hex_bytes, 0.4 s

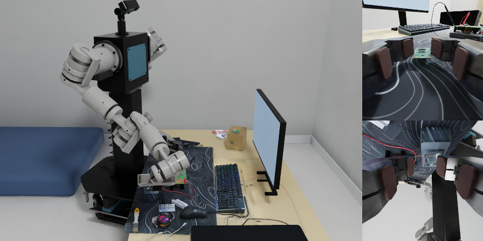R -117 861 1466, -8 57 82, -100 -3 -7, 52. L -18 929 1964, 66 10 -75, -75 3 -66, 33. Camera 962, 0 34 94, 100 0 0

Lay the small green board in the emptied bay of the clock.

8008008008008008007DB89A83380E7A37CF7F5AEF
